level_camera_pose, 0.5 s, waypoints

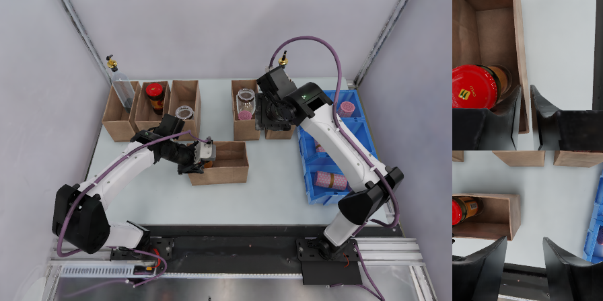R 109 668 480, -13 82 55, 99 11 7, 46. L -98 804 404, 70 71 2, -2 4 -100, 12. Camera 951, -2 86 51, 100 2 0
R527667370487582555599511507046 L476701351570571502498504400012

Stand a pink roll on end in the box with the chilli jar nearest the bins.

R574682359537583542568507427059 L472682351579560516498529404011
